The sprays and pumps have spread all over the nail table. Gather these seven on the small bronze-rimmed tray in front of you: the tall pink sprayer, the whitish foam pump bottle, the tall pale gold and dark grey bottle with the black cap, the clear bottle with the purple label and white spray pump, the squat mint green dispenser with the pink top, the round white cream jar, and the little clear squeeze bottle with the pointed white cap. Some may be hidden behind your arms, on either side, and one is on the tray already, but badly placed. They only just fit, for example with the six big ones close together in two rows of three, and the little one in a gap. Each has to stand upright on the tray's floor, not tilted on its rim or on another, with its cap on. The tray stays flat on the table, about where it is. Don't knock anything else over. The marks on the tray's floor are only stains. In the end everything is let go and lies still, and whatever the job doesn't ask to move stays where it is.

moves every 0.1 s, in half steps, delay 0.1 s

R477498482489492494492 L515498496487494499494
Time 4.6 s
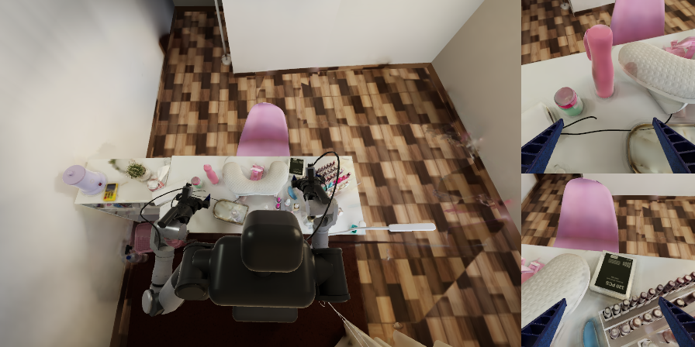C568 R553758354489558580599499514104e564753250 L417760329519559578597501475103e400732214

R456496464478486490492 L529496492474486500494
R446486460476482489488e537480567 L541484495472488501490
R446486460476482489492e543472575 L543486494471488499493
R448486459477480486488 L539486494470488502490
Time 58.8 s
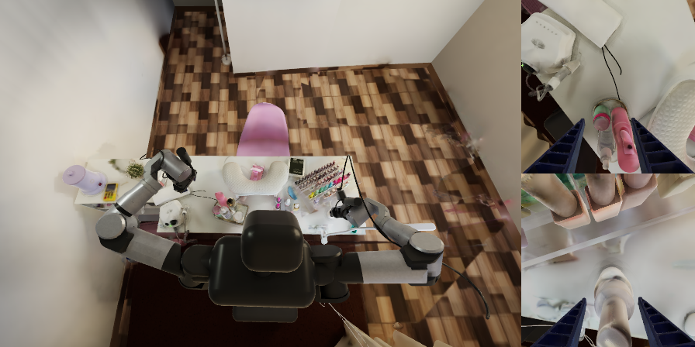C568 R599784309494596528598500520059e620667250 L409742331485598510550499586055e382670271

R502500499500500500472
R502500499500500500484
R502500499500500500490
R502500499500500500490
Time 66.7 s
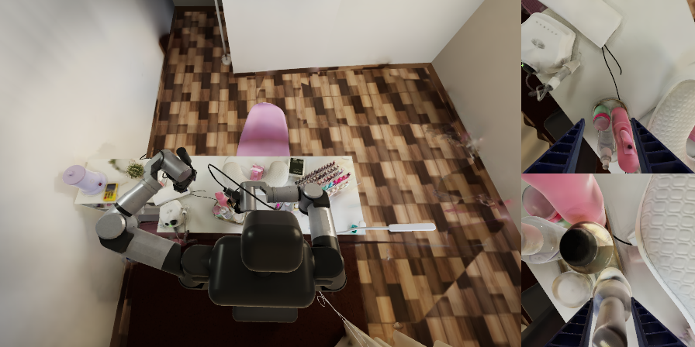C568 R469780316476596514550500587042e547710306 L409742331485598510550499586055e382670271

R489508500
R494512501
R498514501
R500510500e500490504
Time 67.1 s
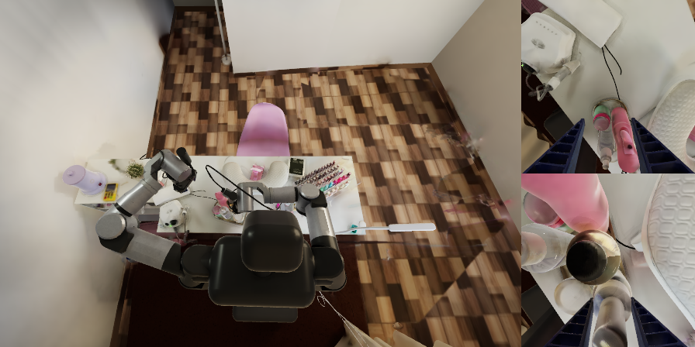C568 R467781316476596514550500586042e545710305 L409742331485598510550499586055e382670271

R499506498e500486504
R503504503
R503504501
R500502500500502500516
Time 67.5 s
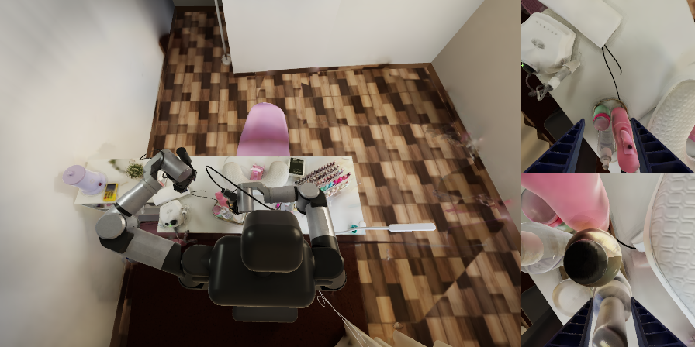C568 R467782316476596514550500587042e545709306 L409742331485598510550499586055e382670271

R500502500500502500516
R502502499500500500511
hold
hold
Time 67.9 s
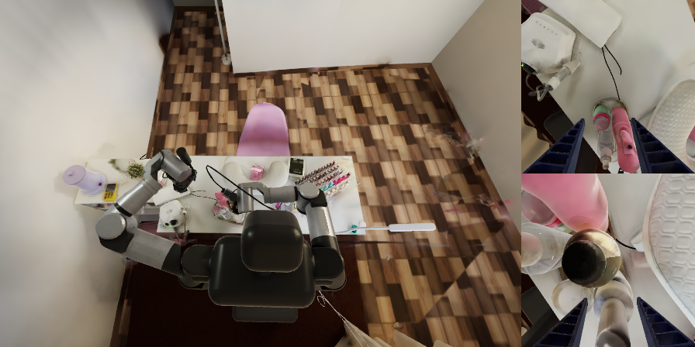C568 R467783316476596514551500586057e545709306 L409742331485598510550499586055e382670271

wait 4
R500466500
R500432500
R495410504
R497406503
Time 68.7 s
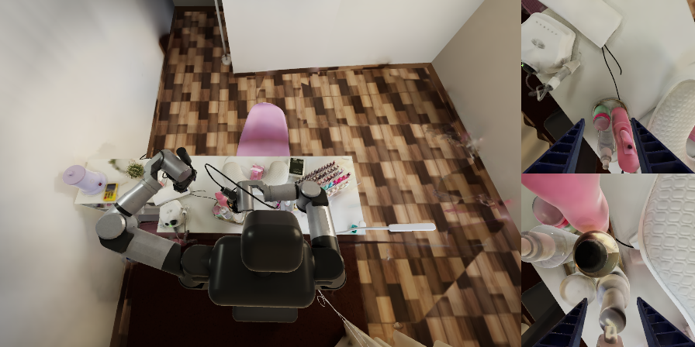C568 R468774316476596514550500586057e545705307 L409742331485598510550499586055e382670271

R501404502
R503406503
R521428504503510503500
R539446505504522505500e541454509
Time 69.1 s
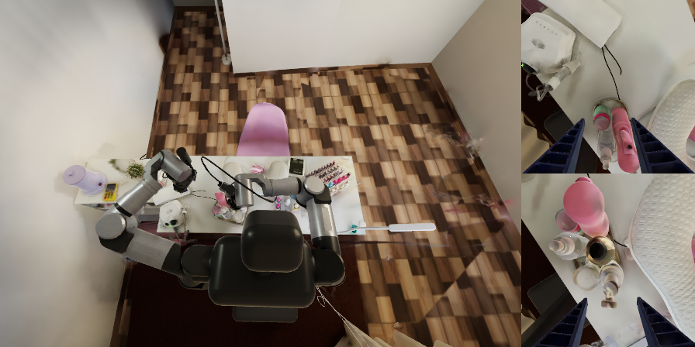C568 R469756316476596515552500585057e546696309 L409742331485598510550499586055e382670271

R555462500504526505500e553458508
R559468505506526504500
R561472500506524504500
R560472503506526504500
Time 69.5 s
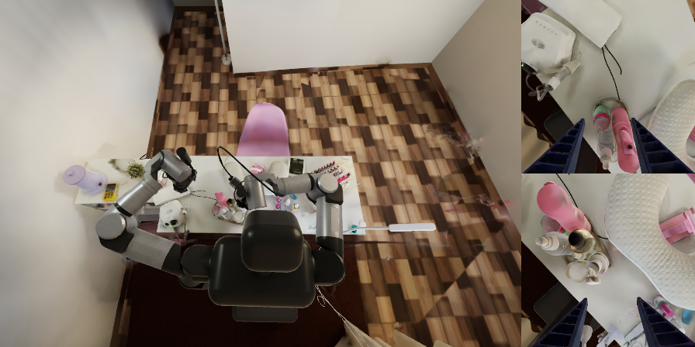C568 R480748317477595522568499574057e556689310 L409742331485598510550499586055e382670271

R560472503506526504500e556466493
R562472502506526504500e559458490
R555474502506522504500
R546480502504518505500
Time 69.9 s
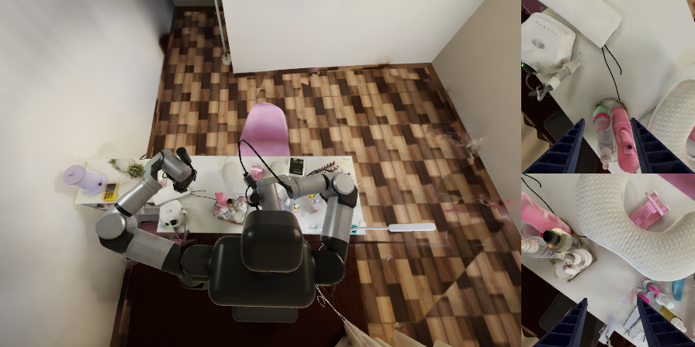C568 R493742318479593531581499559057e567683309 L409742331485598510550499586055e382670271

R538482501503516503500
R522490499503510501500e520470491
R515492500501508502500e518466492
R520490502503508501500
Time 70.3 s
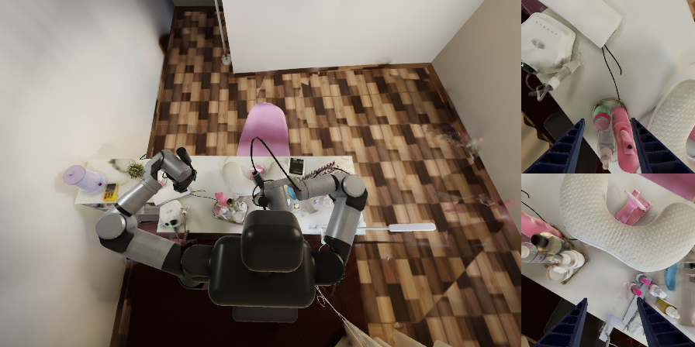C568 R500739318480592535587500550057e574679307 L409742331485598510550499586055e382670271

R520490500503508501500
R515492500500506500500
R513494501500506500500
R512494502e512478493
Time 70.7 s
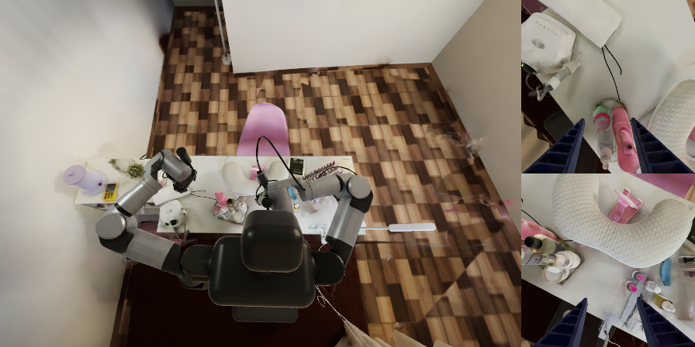C568 R503738318482591536589500545057e577676306 L409742331485598510550499586055e382670271

R512494502503504501500e511474491
R512494502503506501500
R509494501
R504496500
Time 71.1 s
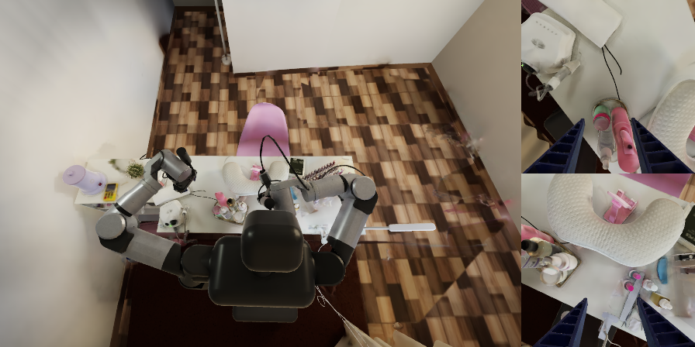C568 R506737319482591538591500542057e579673304 L409742331485598510550499586055e382670271

hold
hold
hold
hold
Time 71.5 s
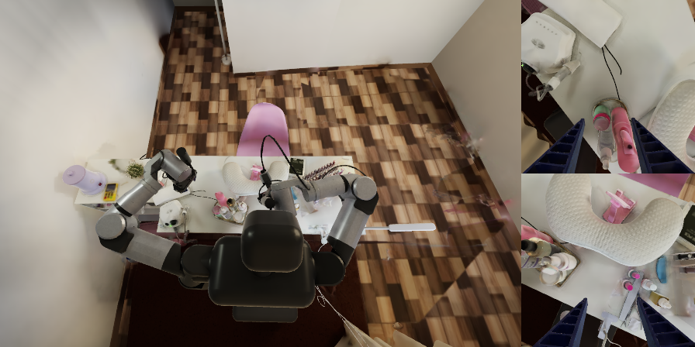C568 R506737319482591538591500542057e580673304 L409742331485598510550499586055e382670271

hold
hold
hold
hold
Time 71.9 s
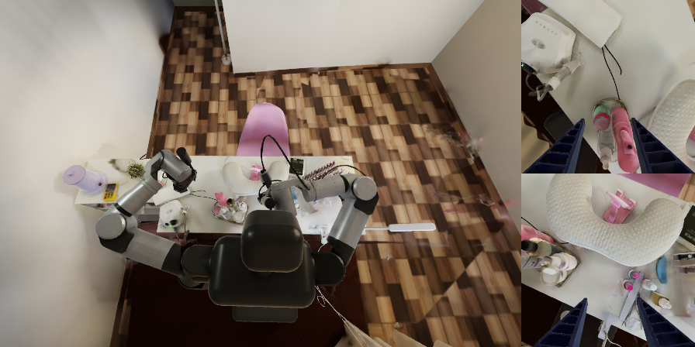C568 R506737319482591538591500542057e580673304 L409742331485598510550499586055e382670271

hold
hold
hold
hold
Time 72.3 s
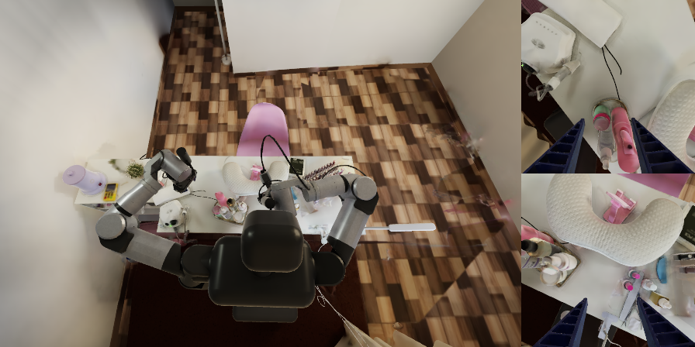C568 R506737319482591538591500542057e580673304 L409742331485598510550499586055e382670271

done
